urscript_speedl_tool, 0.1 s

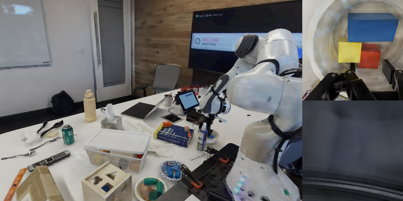R 382 637 1020, -13 99 -2, 20 1 -98, 47. Camera 667, 1 35 94, 100 -4 0

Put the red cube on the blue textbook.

speedl(in_tool([0.002, -0.004, 0.004, 0.00, -0.01, -0.04]), a=5)
rq_move(118)
